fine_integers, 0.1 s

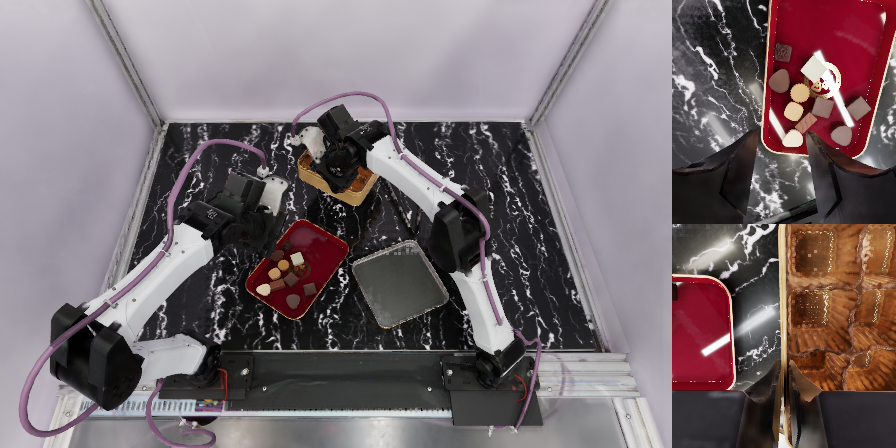R 411 32 128, 29 40 -87, 87 -50 6, 6. L 248 184 147, 49 -24 -84, -44 -90 0, 43. Camera -186 22 938, 52 0 -86, 1 -100 0
41103,3185,12760,-24602,-14524,-6971,646,24765,18410,14731,28229,-6609,8330,4301

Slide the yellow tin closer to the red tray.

39932,5462,8960,-24011,-15559,-5723,0,24764,18411,14741,28221,-6606,8354,4228
